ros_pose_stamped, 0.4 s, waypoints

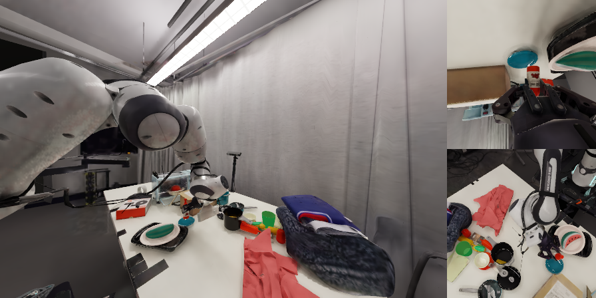R 561 250 89, -15 76 -63, -99 -10 12, 32. Camera 182 -409 480, 72 69 -3, 69 -72 2
pose: {position: {x: 0.5607, y: 0.2503, z: 0.0891}, orientation: {x: -0.653, y: 0.624, z: 0.351, w: 0.247}}
gripper: {position: 0.0321}

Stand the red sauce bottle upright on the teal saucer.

pose: {position: {x: 0.5765, y: 0.2655, z: 0.0591}, orientation: {x: -0.642, y: 0.539, z: 0.418, w: 0.351}}
gripper: {position: 0.0000}
